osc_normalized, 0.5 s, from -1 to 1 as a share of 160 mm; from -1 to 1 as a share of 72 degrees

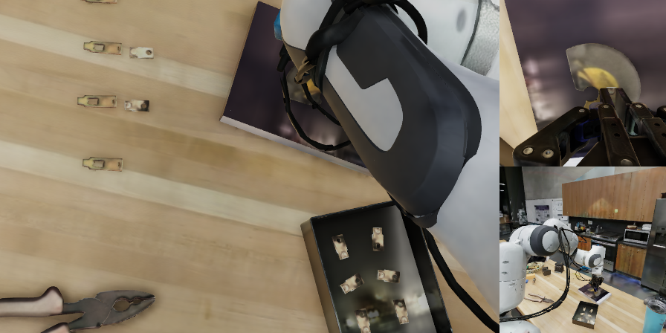R 591 -98 35, 1 -1 -100, 89 -45 1, 11. Camera 297 206 695, 27 -27 -92, -7 -96 26

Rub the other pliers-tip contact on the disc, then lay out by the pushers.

[-0.015, -0.077, 0.005, -0.002, 0.002, -0.398, 1.00]
